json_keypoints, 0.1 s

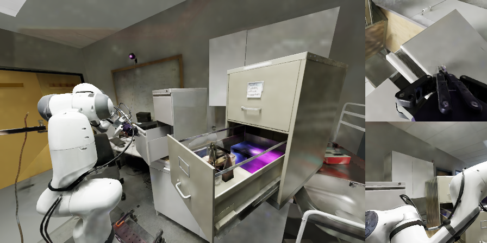R 499 346 299, 58 -44 -69, -10 80 -60, 0. Camera -86 -495 639, 81 54 -24, 54 -84 -5
{"arm": {"points": [429.0, 398.5, 381.2, 499.7, 337.9, 304.7, 497.6, 353.9, 292.8]}}

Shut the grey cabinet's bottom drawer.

{"arm": {"points": [482.5, 387.2, 370.2, 560.7, 327.5, 300.8, 556.8, 341.7, 287.1]}}
